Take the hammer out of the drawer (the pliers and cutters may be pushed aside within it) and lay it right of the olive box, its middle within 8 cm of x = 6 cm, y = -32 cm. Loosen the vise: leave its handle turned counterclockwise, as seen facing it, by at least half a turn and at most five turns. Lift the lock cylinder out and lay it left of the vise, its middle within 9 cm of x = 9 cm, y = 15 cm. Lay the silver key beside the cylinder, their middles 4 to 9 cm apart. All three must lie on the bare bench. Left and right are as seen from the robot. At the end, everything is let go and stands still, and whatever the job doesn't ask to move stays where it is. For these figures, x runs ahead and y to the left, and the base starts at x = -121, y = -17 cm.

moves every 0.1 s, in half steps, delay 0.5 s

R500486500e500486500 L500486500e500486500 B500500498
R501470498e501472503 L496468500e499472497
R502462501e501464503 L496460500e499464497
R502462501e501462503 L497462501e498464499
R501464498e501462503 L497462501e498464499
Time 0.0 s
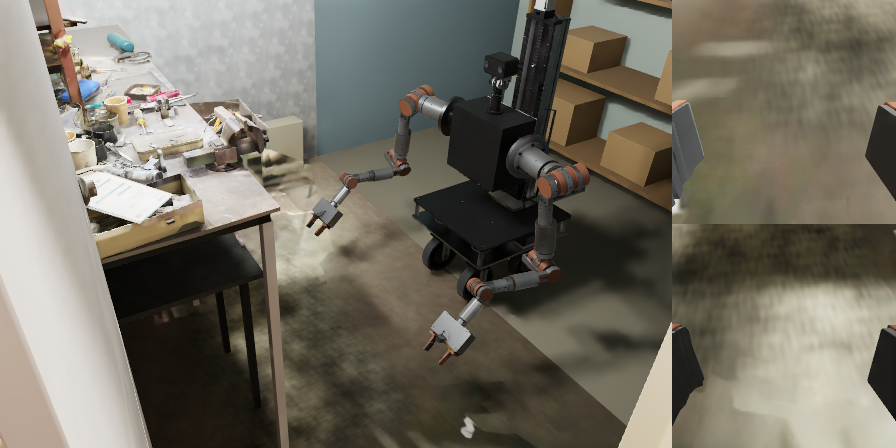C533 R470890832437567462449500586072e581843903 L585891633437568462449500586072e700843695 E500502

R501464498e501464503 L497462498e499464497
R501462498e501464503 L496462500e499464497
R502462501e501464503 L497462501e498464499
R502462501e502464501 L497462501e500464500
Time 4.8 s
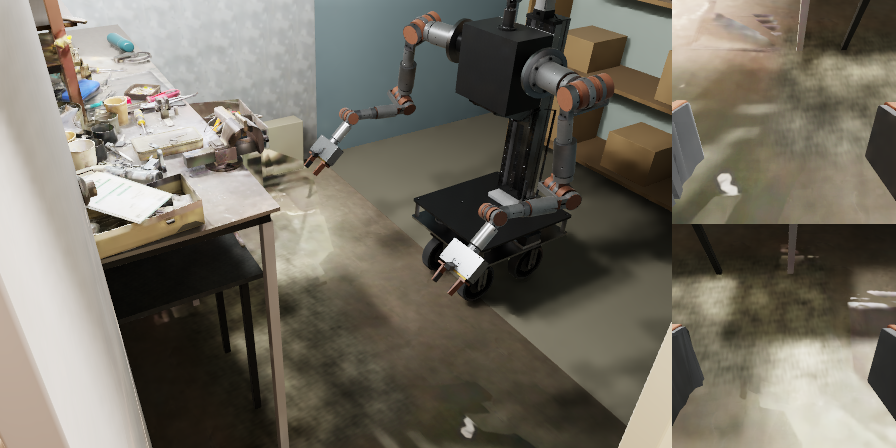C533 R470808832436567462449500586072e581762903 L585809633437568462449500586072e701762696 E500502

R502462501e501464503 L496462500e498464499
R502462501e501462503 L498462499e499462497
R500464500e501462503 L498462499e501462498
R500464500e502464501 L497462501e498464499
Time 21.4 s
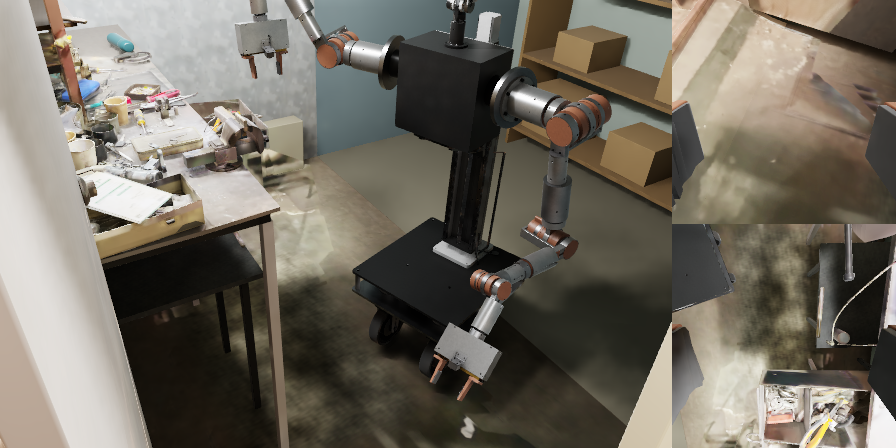C533 R447648682508598483411499454072e437584770 L567791508450568446427500568072e661744600 E500502

B519507506
B519507506
B519507506
B519507506
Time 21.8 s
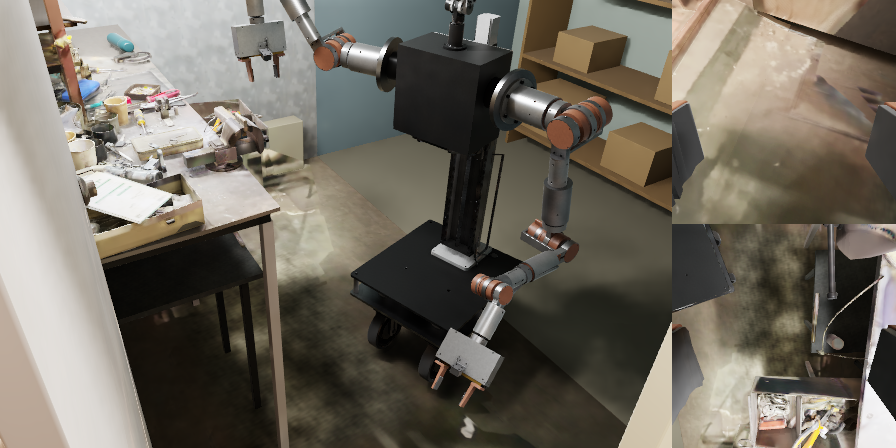C533 R445648676508598484412499453072e434584764 L567791503450568446426500567072e660744596 E500502

B518506506
B518506505
B514505504
B509503502
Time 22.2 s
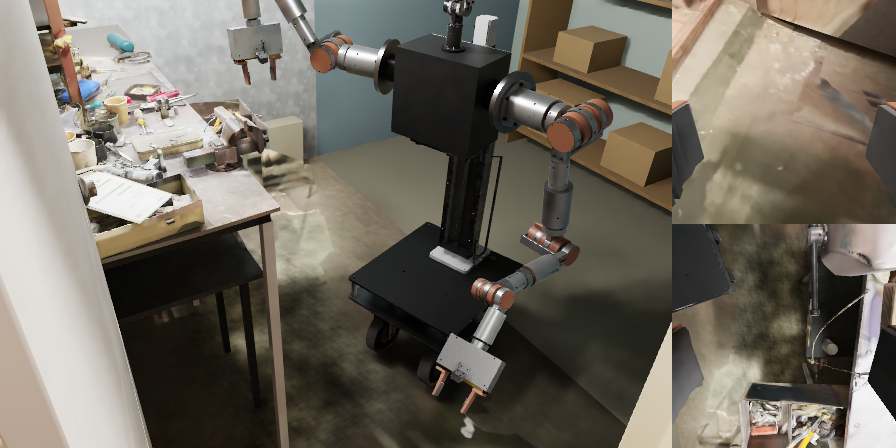C533 R443648669508598484413499452072e431584757 L567791498451568445425500567072e659744592 E500502

B505502501
hold
hold
hold
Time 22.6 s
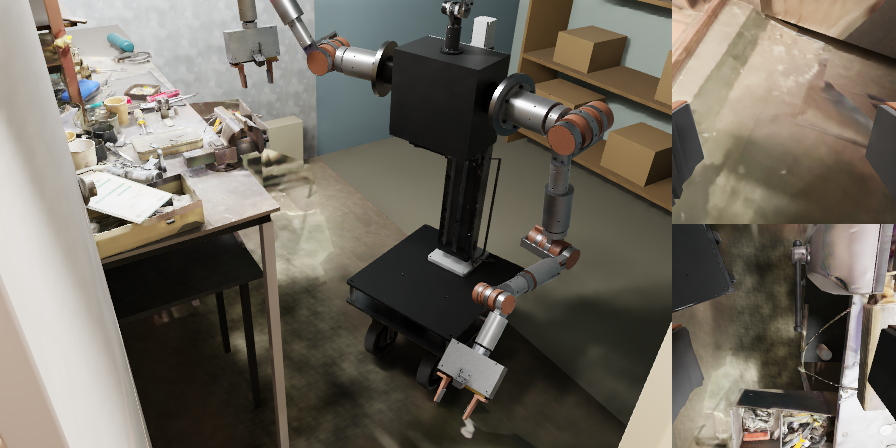C533 R441648663508598484413499451072e429584751 L568791493452568445425500566072e658744589 E500502

E299666
E299666
E343622
E414551
E476511
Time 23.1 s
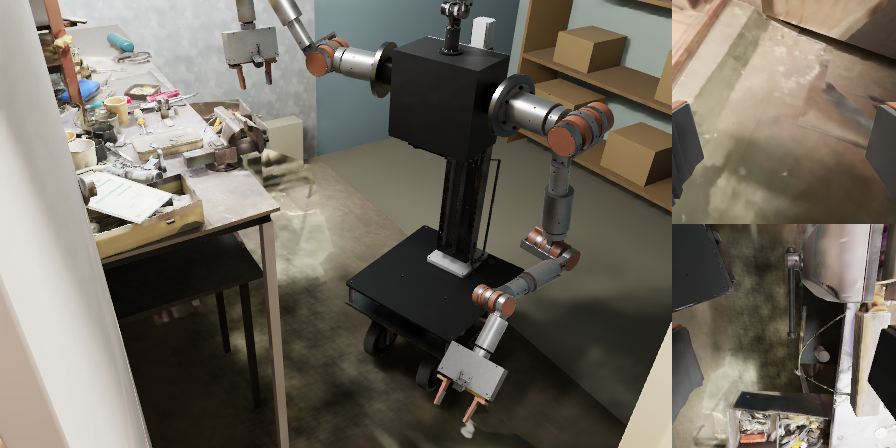C533 R441648662508598484413499451072e428584749 L567791492452568445425500566072e658744587 E491510

hold
hold
R495514503502500500495
R491528507502498500495
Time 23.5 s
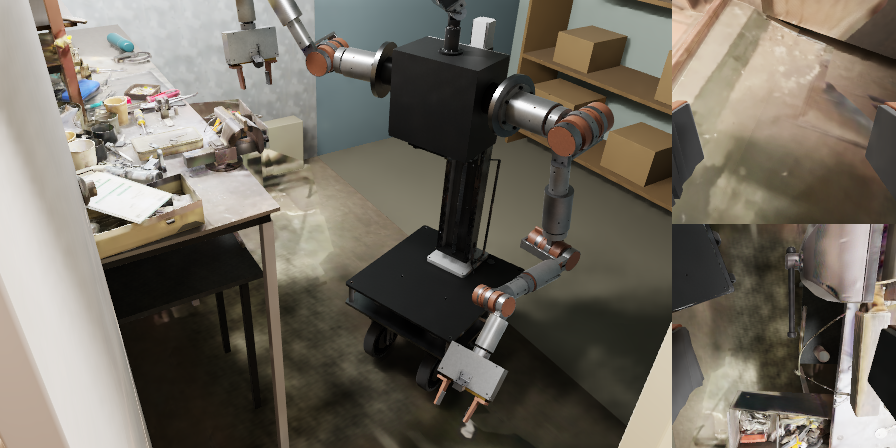C533 R441648662508598484413499451072e428584749 L567791492452568445425500566072e658744587 E464534

R486556514500498500492e460540510
R479578519500500500492e449554517
R482586516500500498492
R486584514500500498492
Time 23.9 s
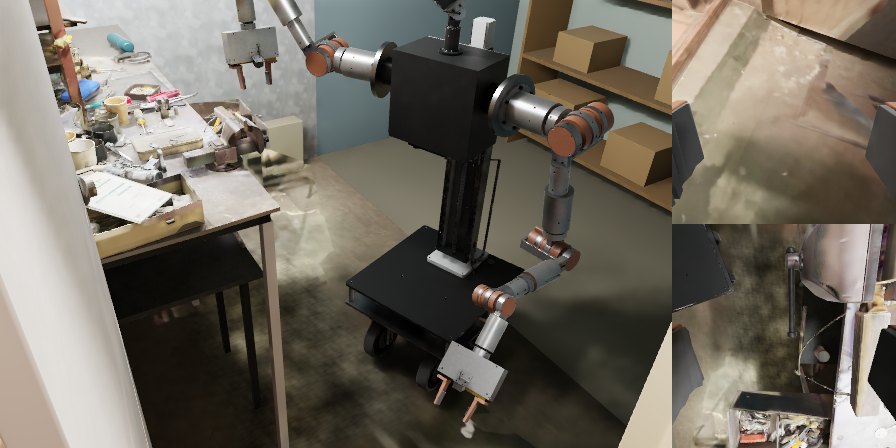C533 R441648662508598484413499450071e427585750 L567791492452568445425500566072e658744587 E460535

R495570507500500498492
R500560498500498500492
R503542496502500500492
R502530498502500498492
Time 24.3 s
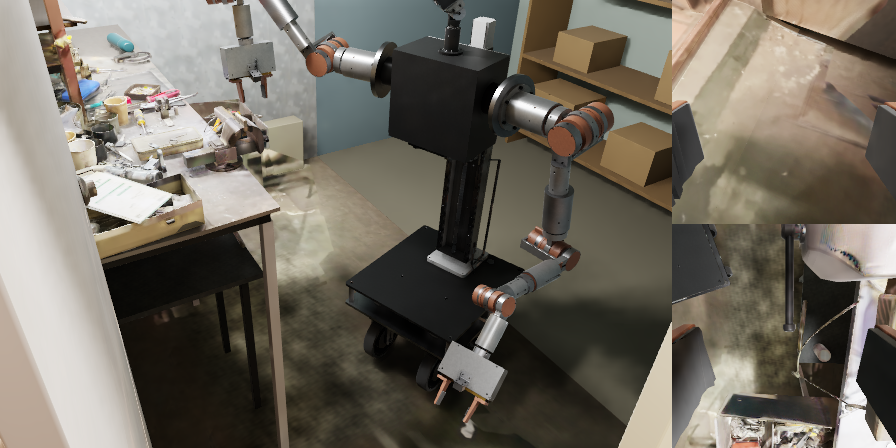C533 R438661665508599485414499449060e421591752 L567791492452568445425500566072e658744587 E460535

R500518498500500500492
R502510500500500500492
R502502500500500500492
R500500500500500500492
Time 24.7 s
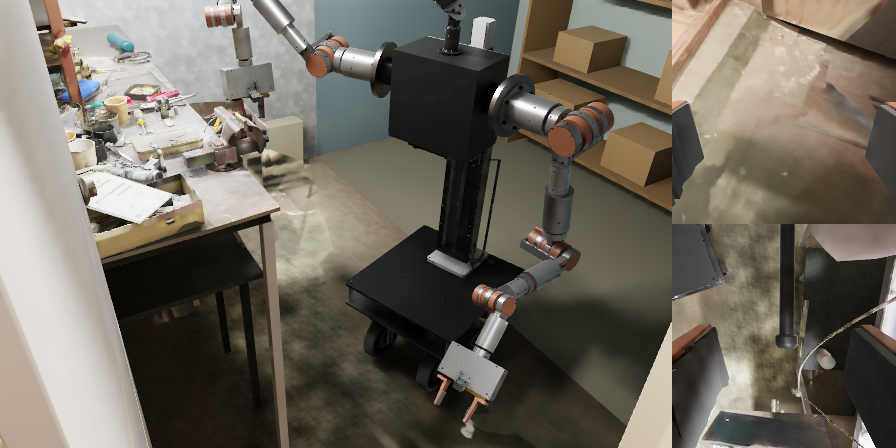C533 R437676665508598485414499449047e416597752 L567791492452568445425500566072e658744587 E460535

R500500500500500500492
R500500500500500500492
R500498500500500500492
R500498500500500500492
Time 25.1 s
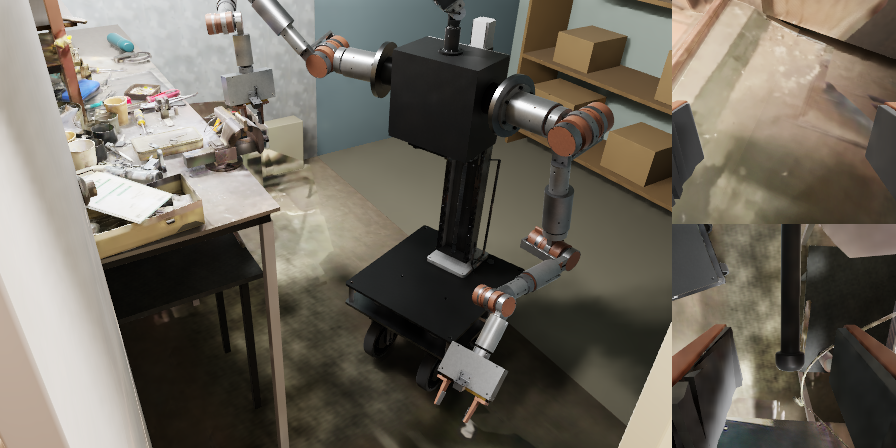C533 R437679665509599485414500449035e415598751 L568791492452568445425500566072e658744587 E460535

R500500500500500500492
R500500500500500500492
R500498500500500500492
R500498500500500500494
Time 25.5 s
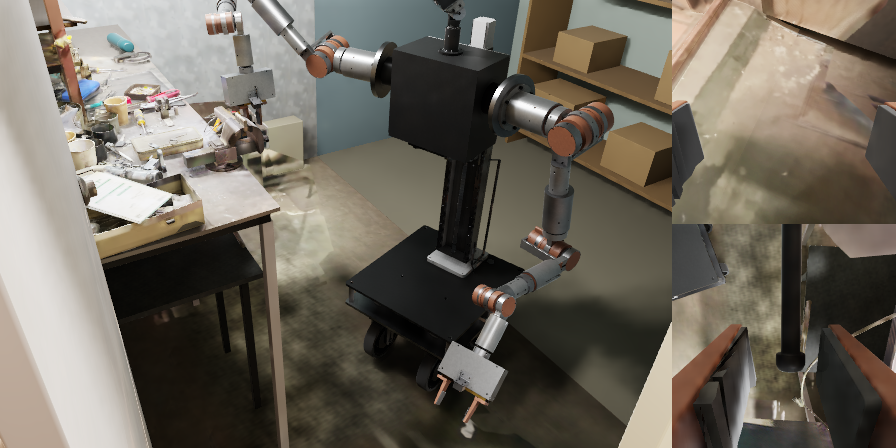C533 R437679665508599485414500449025e415598751 L568791492452568445425500566072e658744587 E460535

R500500500500500500495
R500500500500500500495
R500498500500500500495
R500498500500500500506
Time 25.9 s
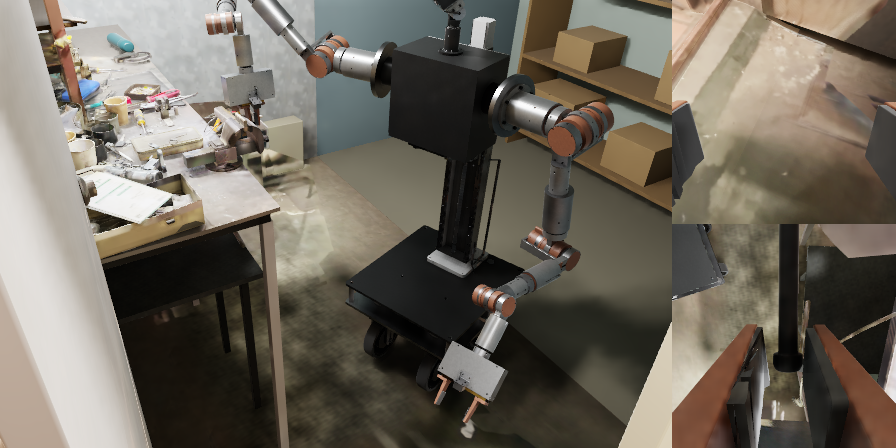C533 R436679665508598485414499449014e415598751 L567791492452568445425500566072e658744587 E460535

hold
hold
hold
R500490498
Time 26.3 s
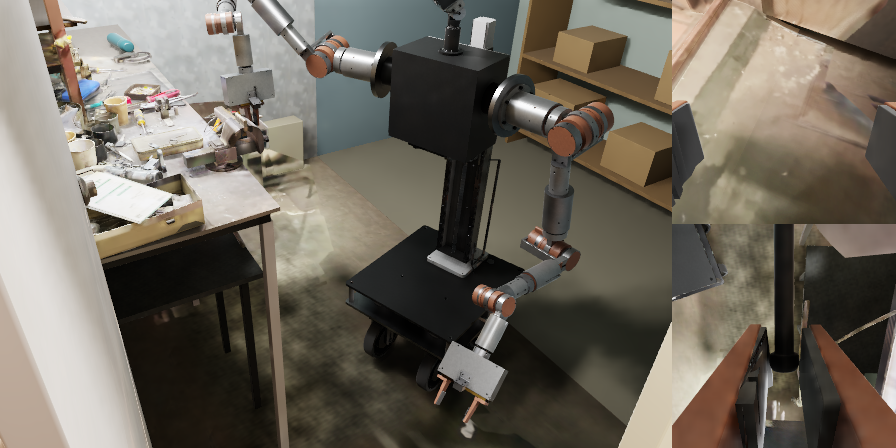C533 R436679665508598485414499450012e415598751 L567791492452568445425500566072e658744587 E460535

R503482496
R505468491502500500500
R508456483
R514454476502500502500
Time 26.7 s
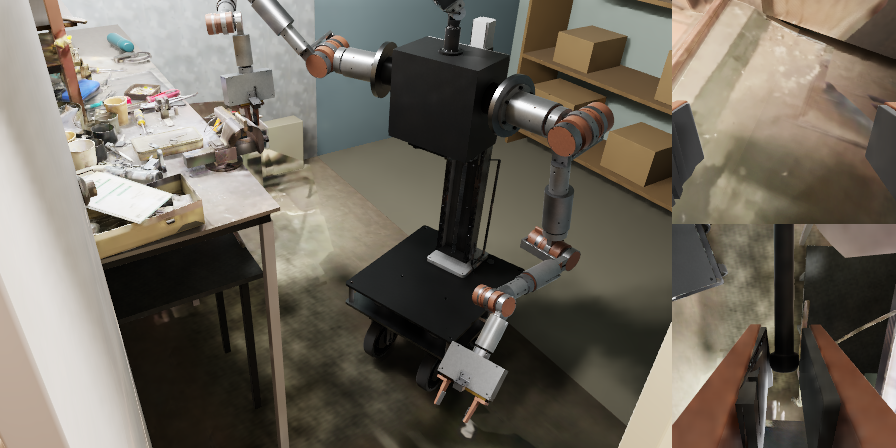C533 R436679665508598485414499450012e416598750 L567791492452568445425500566072e658744587 E460535

R518456472
R519462466504498503500
R524466461
R526476459504498503500e512484447
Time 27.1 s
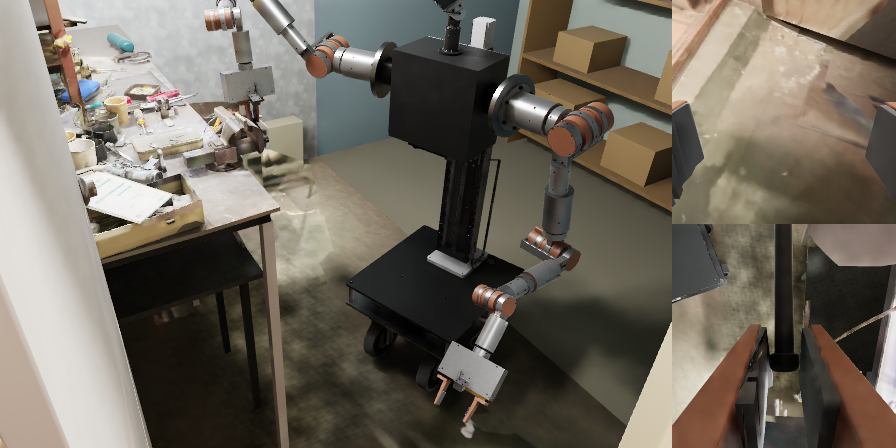C533 R437675664509599486413500450012e417596749 L567791492452568445425500566072e658744587 E460535

R527480455e510490441
R529492454504500503500
R529498454
R529504454504498503500e509500439
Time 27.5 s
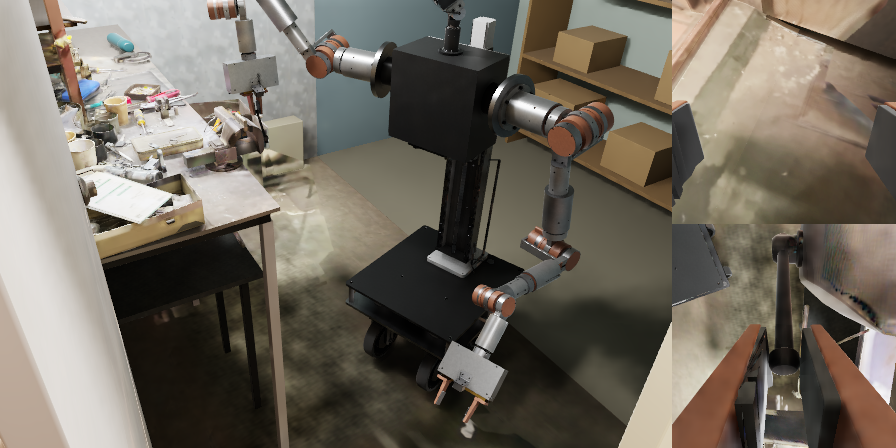C533 R441666657507599488413500451012e422589741 L567791492452568445425500566072e658744587 E460535

R527510453e505508436
R529520454504500503500
R526528459508500503500
R521534465509500505500
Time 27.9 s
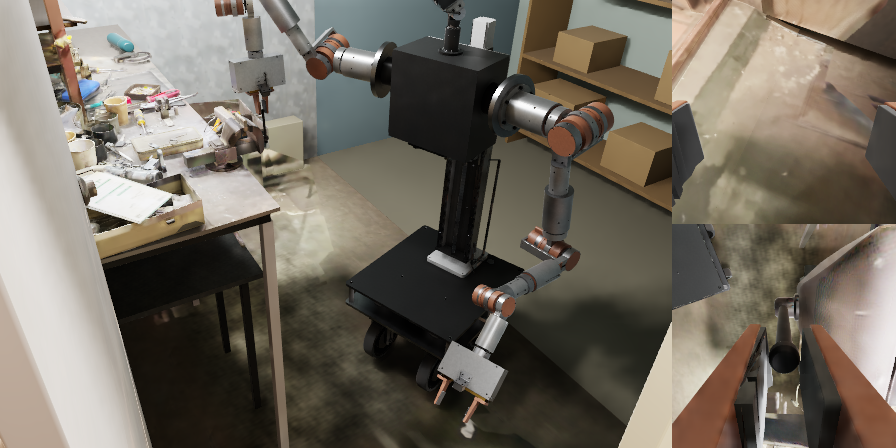C533 R446663648505599490413500451012e425586730 L567791492452568445425500566072e658744587 E460535

R521540467509500505500e510520429
R518544472511500506500e503526434
R516550476511500506500
R510552485509500505500
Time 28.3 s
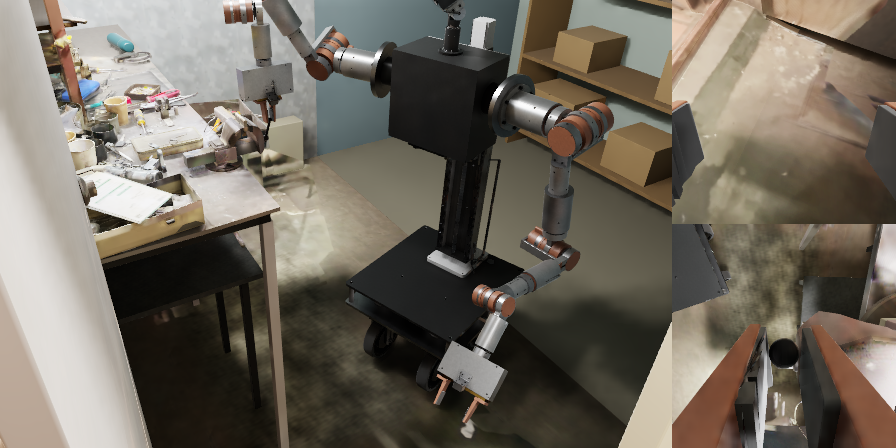C533 R452665639503600493414499450012e428586717 L567791492452568445425500566072e658744587 E460535

R507554491509500505500
R502556498511502508500
R499556504511502508500
R495552509509502505500e496528469
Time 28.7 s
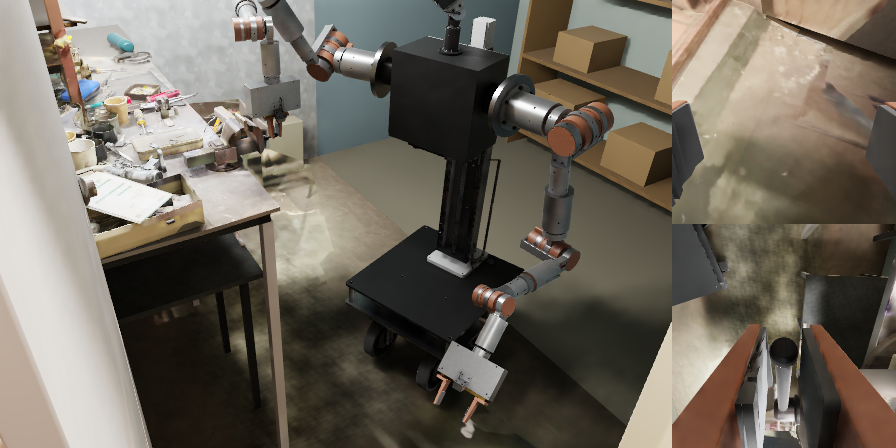C533 R456674632499600501414500449012e432589703 L567791492452568445425500566072e658744587 E460535

R492550515509500505500e491528477
R494536513508500503500
R495520509506500503500
R497510506
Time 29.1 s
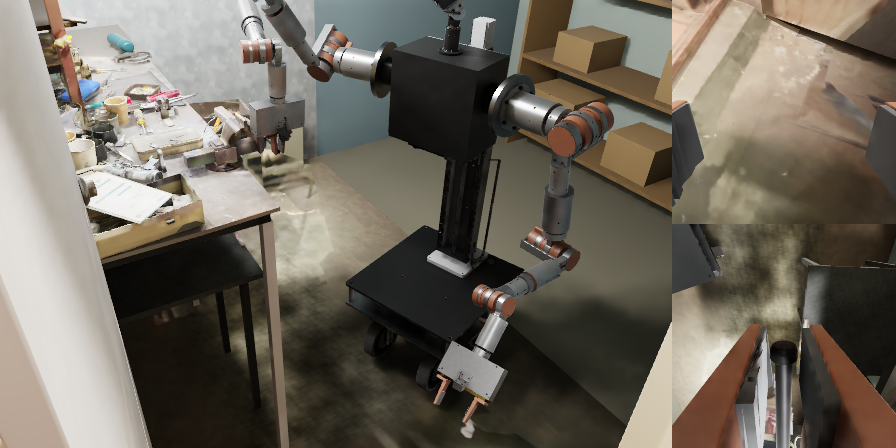C533 R457687631494599509414499449012e434592693 L567791492452568445425500566072e658744587 E460535

hold
hold
hold
R500498498498500500524
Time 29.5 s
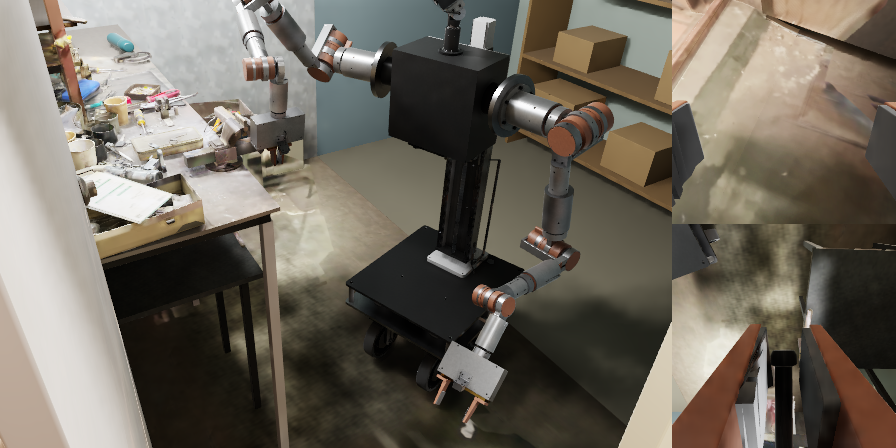C533 R455694633491599515413499450012e434596689 L567791492452568445425500566072e658744587 E460535

R500498498498500500524
R500498500500502500508
hold
hold
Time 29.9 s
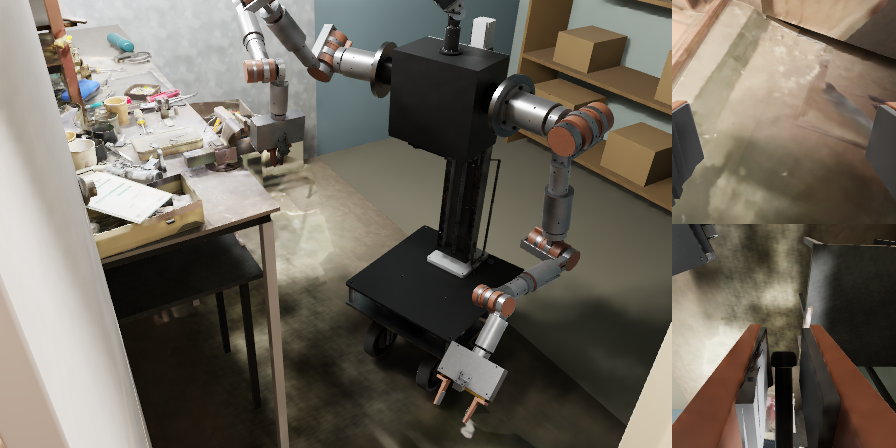C533 R455695633490598515414499450012e434596689 L567791492452568445425500566072e658744587 E460535

hold
R500486500
R500474498
R501446496
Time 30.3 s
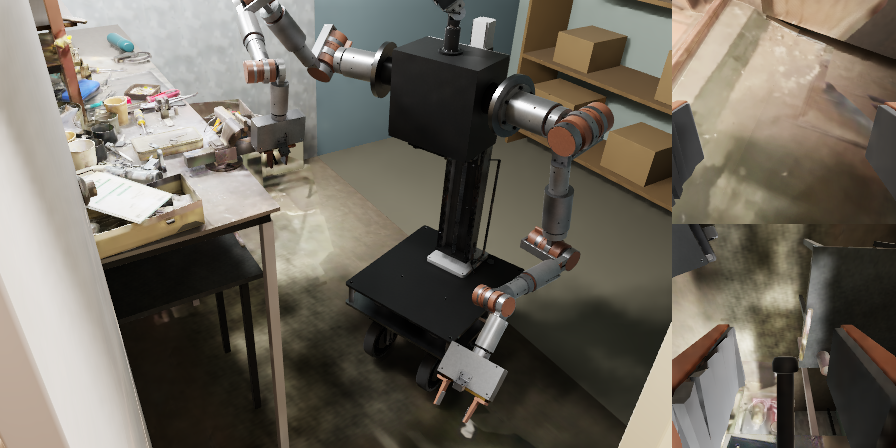C533 R456695633491599514414499450036e434596689 L567791492452568445425500566072e658744587 E460535

R503424496
R501410494496498497500
R499400496493498495500
R492396497487500494500
R486394500485500492500
R464406509487500492500e466496556
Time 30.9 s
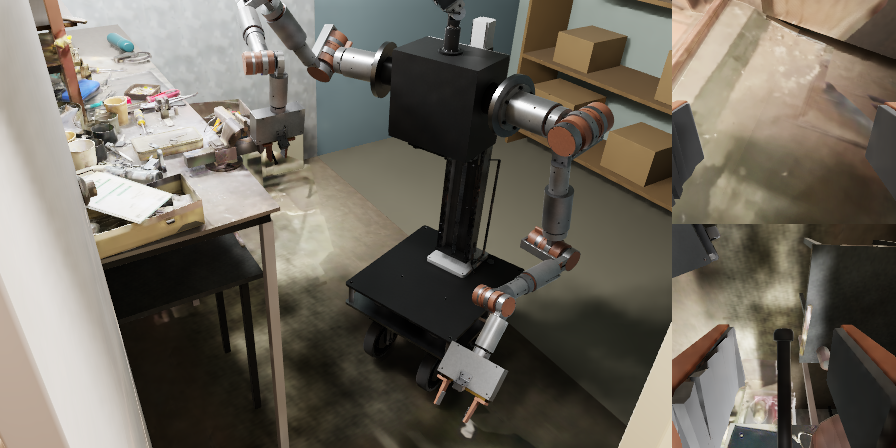C533 R455687633491598515413500450036e435594691 L567791492452568445425500566072e658744587 E460535

R445424516487500494500e456508554
R428446522489500494500
R416462524493500495500
R427488516
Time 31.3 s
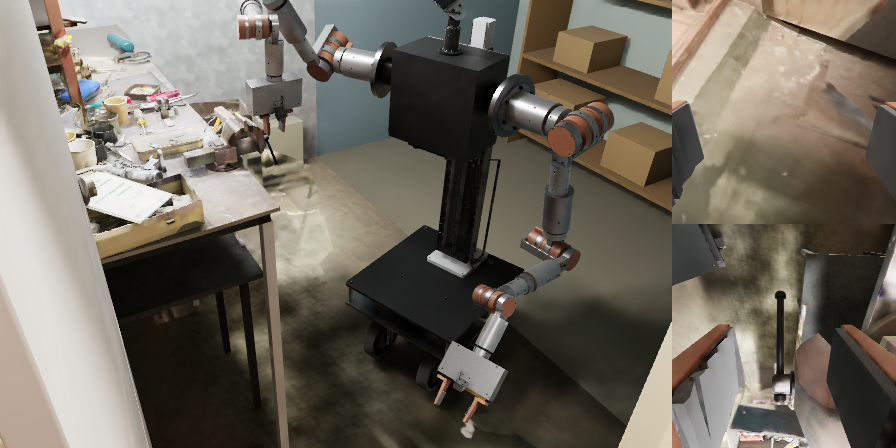C533 R454664633495600508414500449036e434588700 L567791492452568445425500566072e658744587 E460535

R447508504
R469516502
R490516501
R498506500
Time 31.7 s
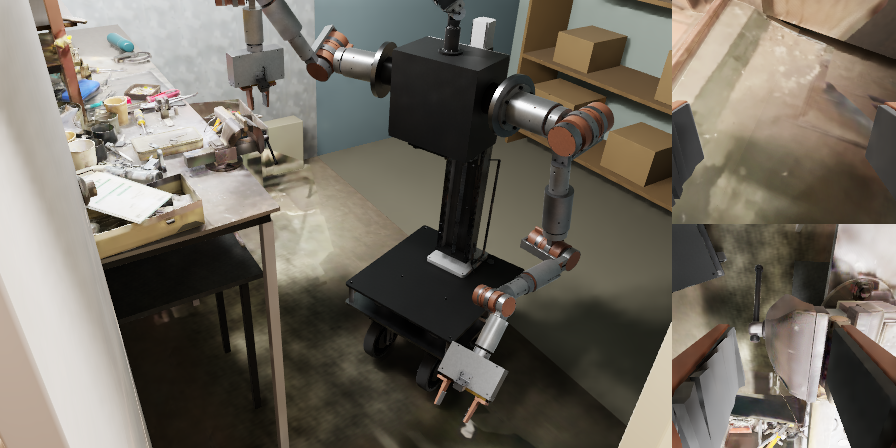C533 R443652636499600500415499448036e428589709 L568791492452568445425500566072e658744587 E460535

hold
hold
hold
R498508500
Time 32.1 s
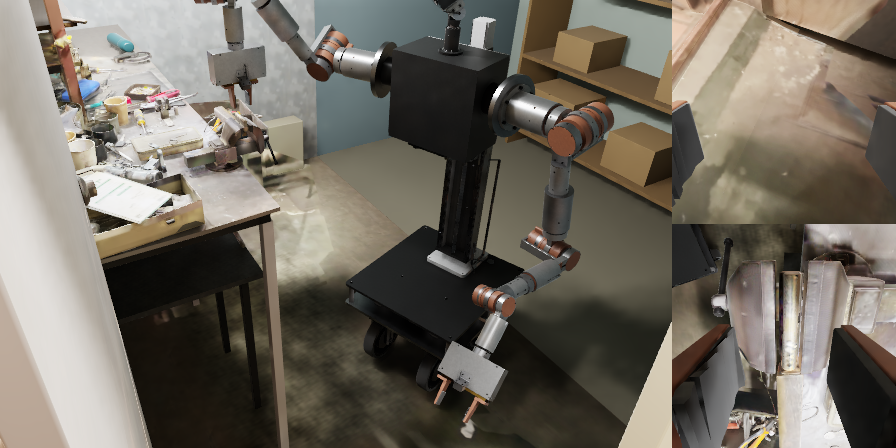C533 R433653638500600500415500448036e424592713 L567791492452568445425500566072e658744587 E460535

R498516500
R498526500498500500493
R496536497498500500493
R498530500
R500524500
R498516500
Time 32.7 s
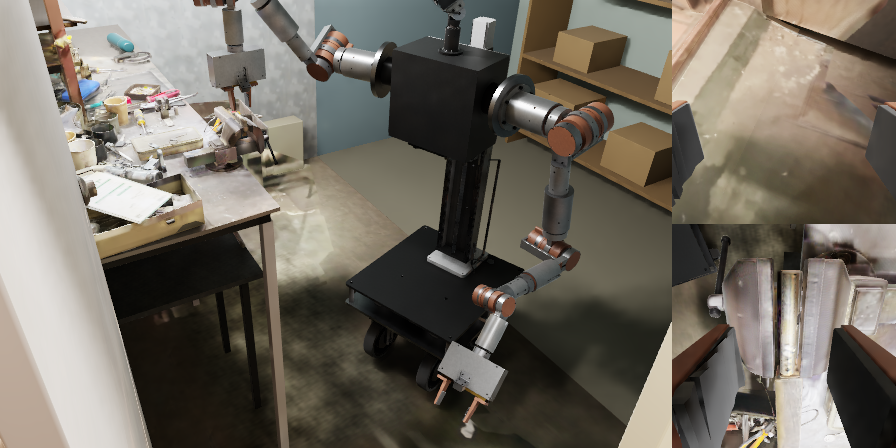C533 R433654638500600500415500448036e423592713 L567791492452568445425500566072e658744587 E460535

R498508500
R500504500500500500470
R500500500500500500470
R500498500500500500490
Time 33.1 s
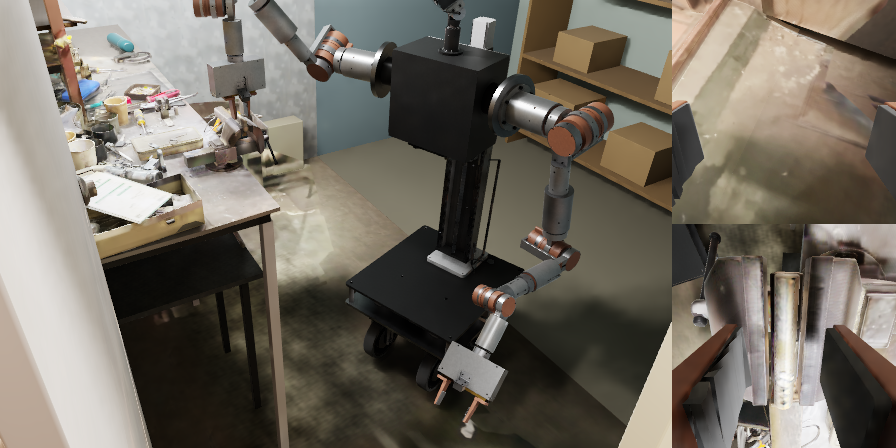C533 R432661637500600499415499448030e421594714 L567791492452568445425500566072e658744587 E460535

R500500500500500500490
R500500500500500500490
hold
hold
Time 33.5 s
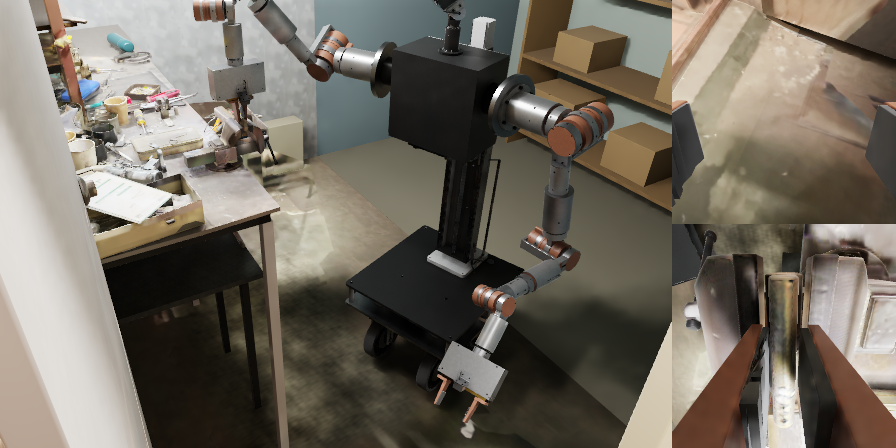C533 R432663637500600499415499448011e420595714 L567791492452568445425500566072e658744587 E460535

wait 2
R500492500
R500486500
R500470498
R500454498
R501456478497500506490
R502460458494502511490
R504480428489502519490
R505498406486500524490
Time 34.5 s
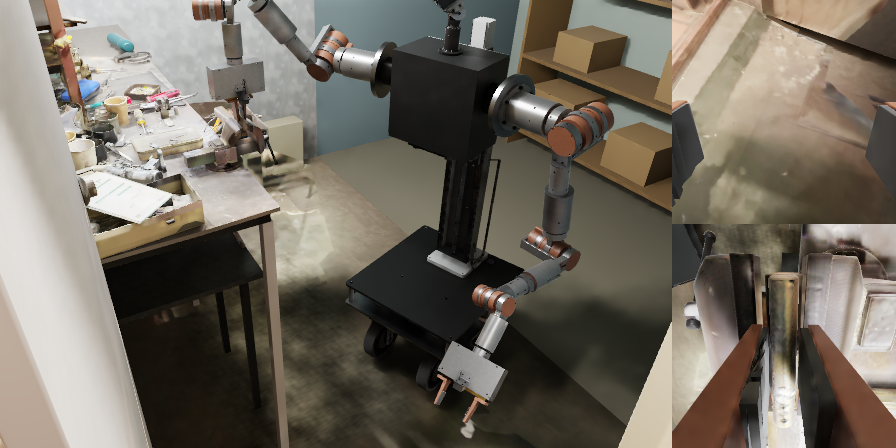C533 R431661637500600499414500448011e421595713 L567791492452568445425500566072e658744587 E460535

R506510404486500526490
R502518403486502528490
R494540414484500530490
R488558426483500532490
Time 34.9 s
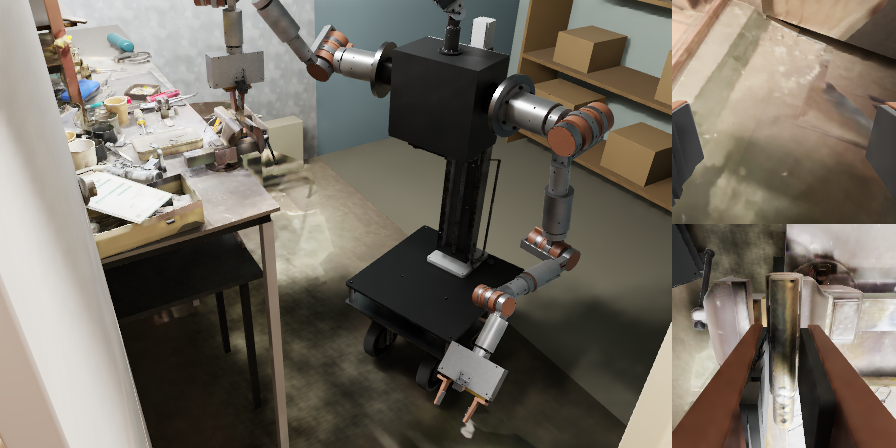C533 R431652629492600494414490450011e427591707 L567791492452568445425500566072e658744587 E460535

R484568439483500532490
R481574439481498534490
R483572453488500527490
R483568461491500521490
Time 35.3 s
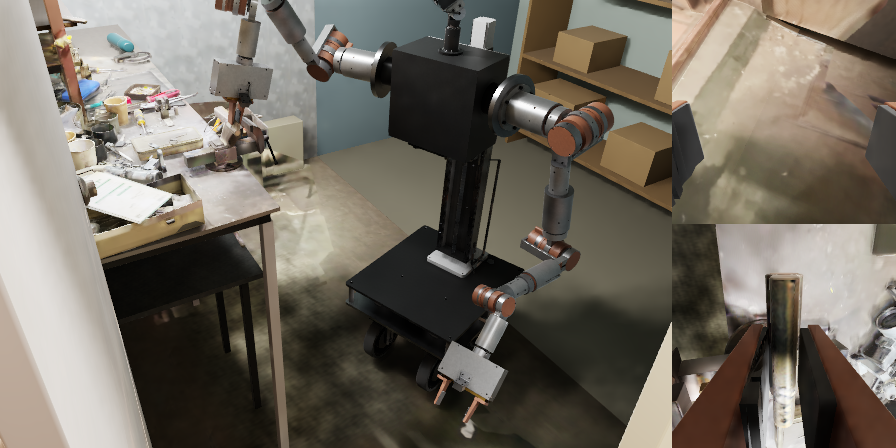C533 R431655610474595484418469452011e436589697 L567791492452568445425500566072e658744587 E460535

R487562478495498509490
R490556488
R493542495e505514482
R496530497e508508485
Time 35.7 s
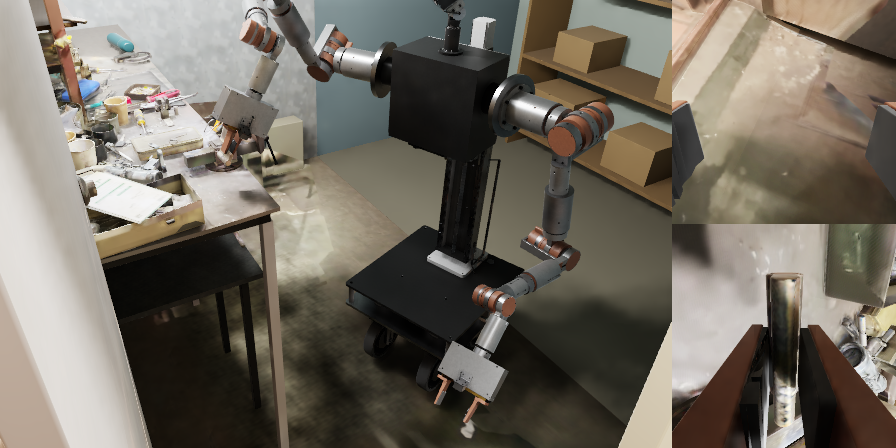C533 R427672594451582471429443459011e442591687 L568791492452568445425500566072e658744587 E460535

R498518500
R500510500
hold
hold
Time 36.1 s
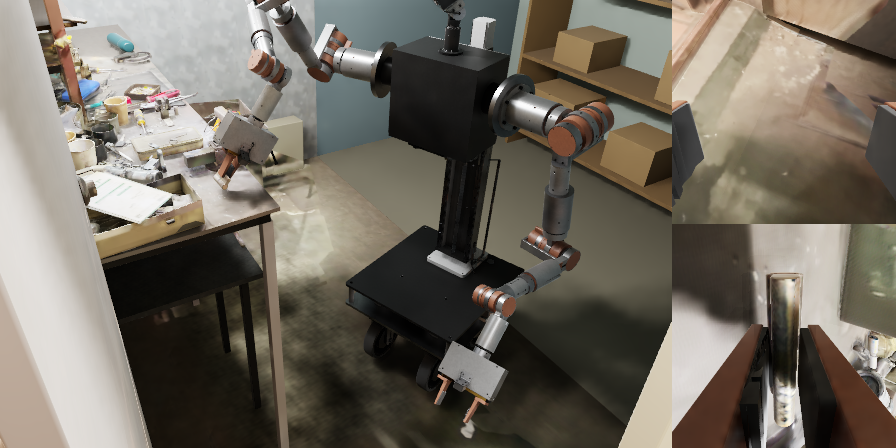C533 R425683591447579468432438460011e444594682 L568791492452568445425500566072e658744587 E460535

hold
hold
R500498500500502502521
R500498500500500502521
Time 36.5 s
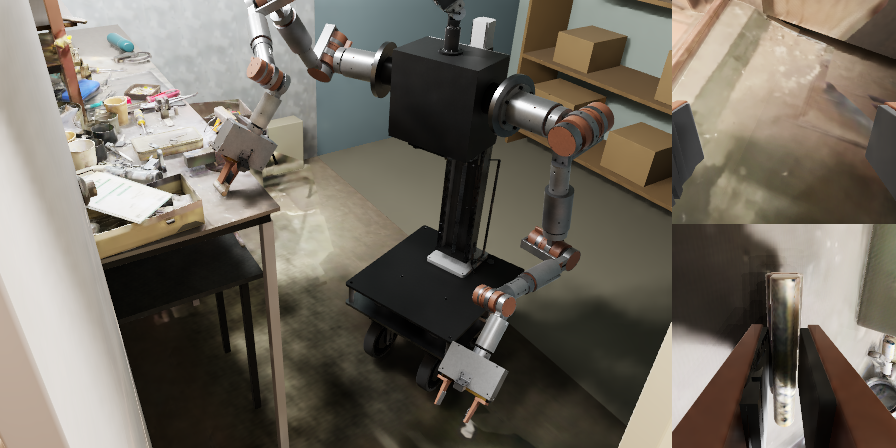C533 R425687591447579469432439460011e444595680 L568791492452568445425500566072e658744587 E460535

R500500500500500500510
hold
hold
hold
R506492503
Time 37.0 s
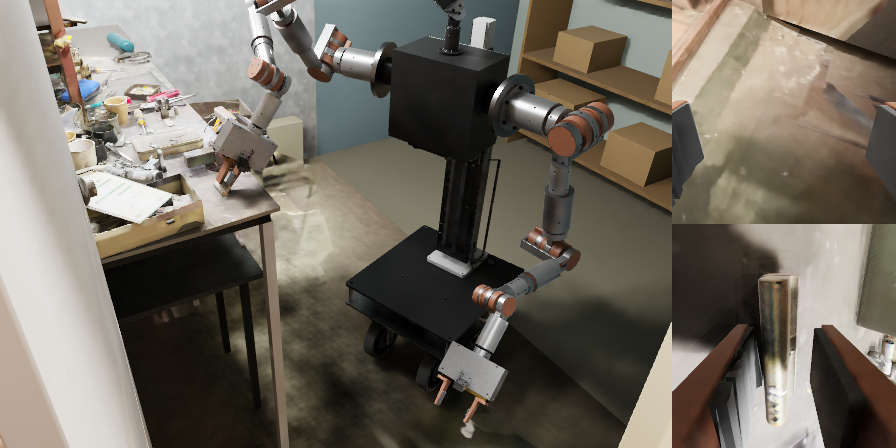C533 R425686590447579469432438461026e444595680 L568791492452568445425500566072e658744587 E460535

R513486508
R522470515503500494500
R529458522504502488500
R522444527506508473500
R516438529510512457500
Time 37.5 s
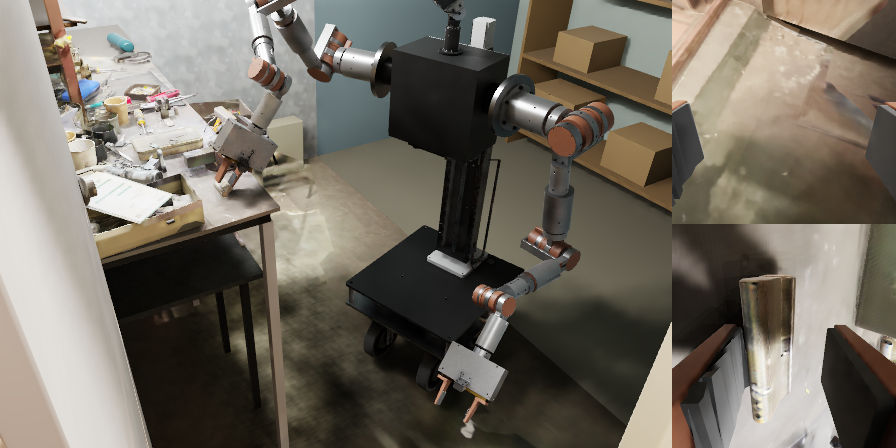C533 R425686590447578468432438461031e445595680 L568791492452568445425500566072e658744587 E460535

R514434530514514447500
R510432532514516443500
R501438538511520449500
R493442546511520455500
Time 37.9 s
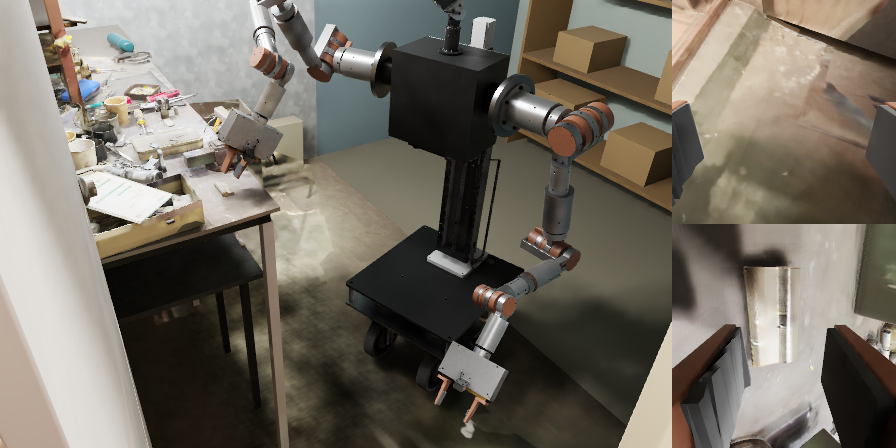C533 R431678595455585473425447460031e442593684 L568791492452568445424500566072e658744587 E460535

R474456565508524473500
R456470581508528489500
R446482593509532495500
R439488596506536499500
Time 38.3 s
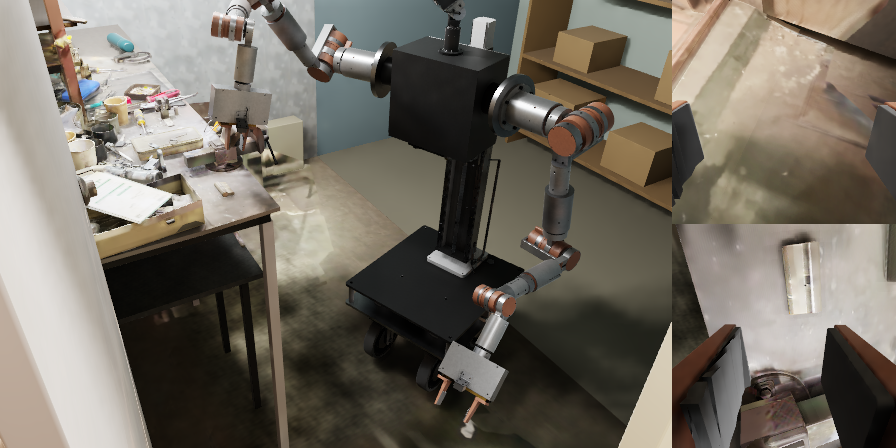C533 R432664603489598486407485467031e433595691 L568791492452568445424500566072e658744587 E460535

R437494600508538499500
R434498604508540497500
R434502606508540497500
R436502606510540497500
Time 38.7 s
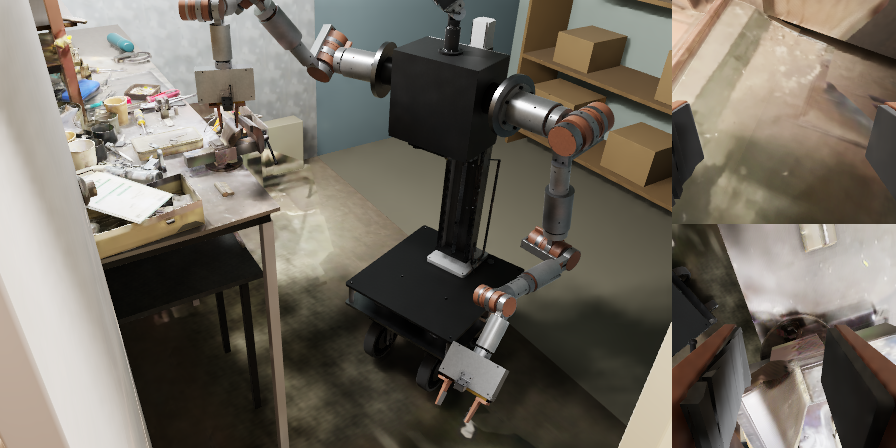C533 R426657617500600493402499483031e427596698 L568791492452568444424500565072e658744587 E460535

R436500604510542497500
R436500604510542497500
R433510597508534499500
R430520591506528499500
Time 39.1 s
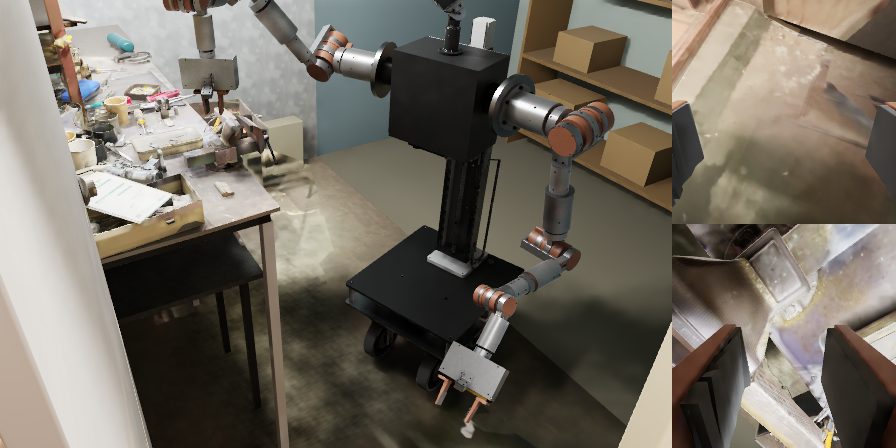C533 R413657639501600499401501512031e421594714 L568791492452568444424500565072e658744587 E460535

R426536580502516498500
R419550569500506500500
R427558560
R438558550
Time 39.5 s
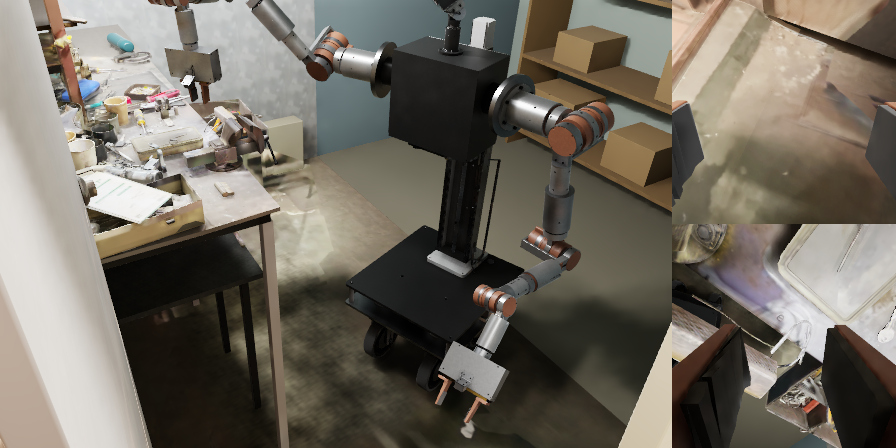C533 R399658661503600507409500541031e416596729 L568791492452568444424500565072e658744587 E460535

R461560535
R481560521
R492542511
R497528506
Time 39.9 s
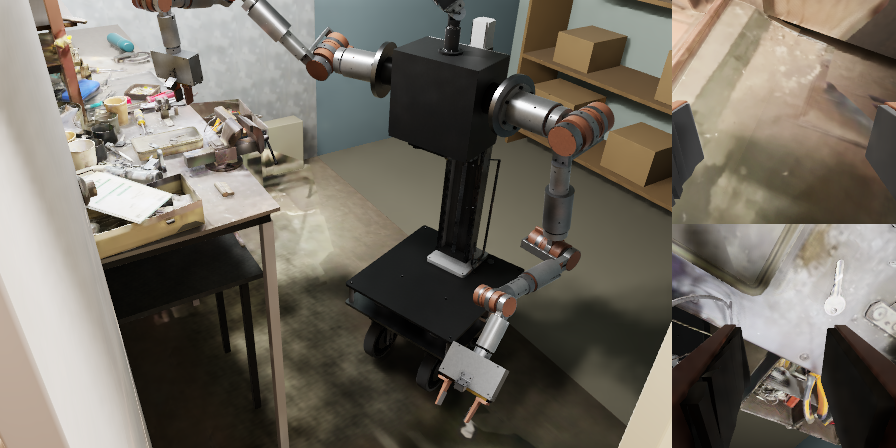C533 R383667678504599509413499550031e412602740 L568791492452568444424500565072e658744587 E460535

R498514502
R500502502
hold
hold
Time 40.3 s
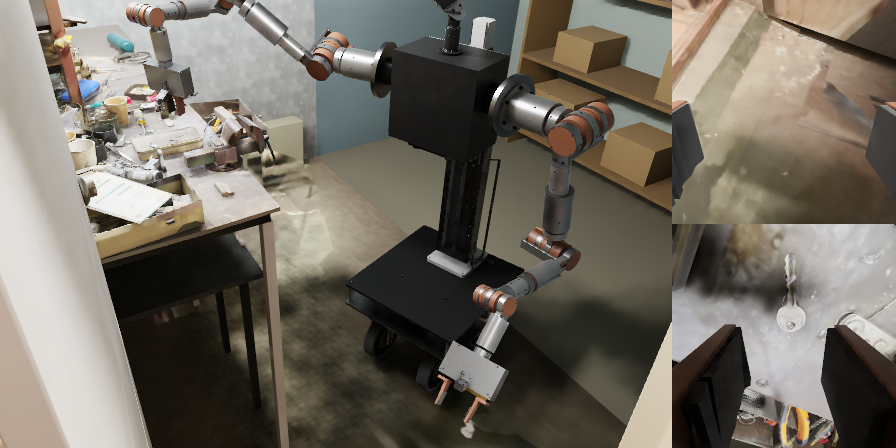C533 R375680685504600508414500551031e408609745 L568791492452568445424500565072e658744587 E460535

hold
hold
R501506504
R503512507
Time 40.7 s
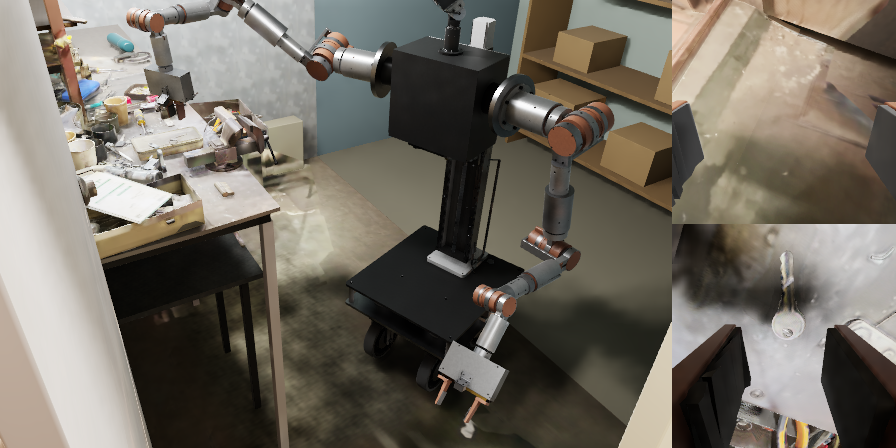C533 R375681685504600509414499550031e407611746 L568791492452568445424500565072e658744587 E460535

R504522513
R506530517
R506530513500500498500
R503526508
R501520504
R502516500
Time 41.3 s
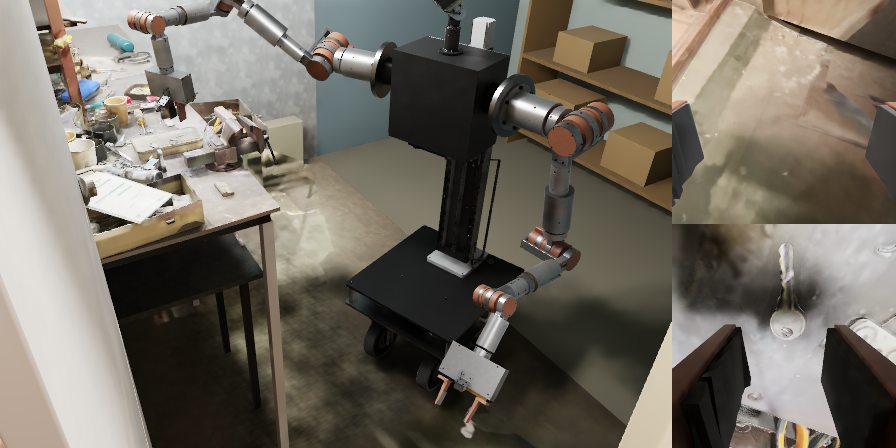C533 R375684686504599509413499550031e407612747 L568791492452568445424500565072e658744587 E460535

R500508500
R500504500
hold
hold
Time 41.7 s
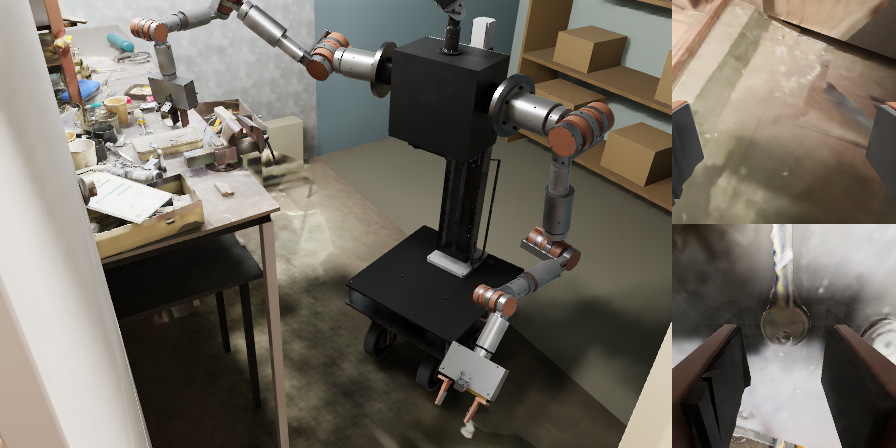C533 R376690688505599509413500550031e406614750 L568791492452568445424500565072e658744587 E460535

hold
hold
R500500500500500500484
R500500500500500500484
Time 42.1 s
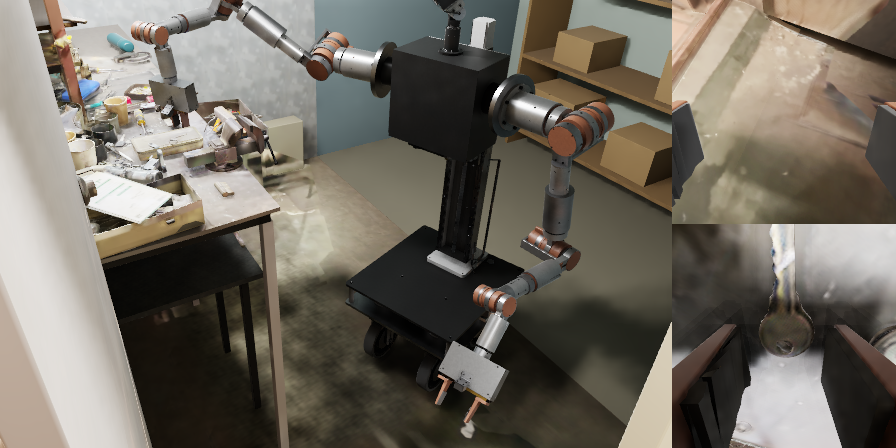C533 R376691688505599509414500550031e406615751 L568791492452568445424500565072e658744587 E460535

R500498500500500500493
R500498500500500500494
R500500500500500500494
R500500500500500500504
hold
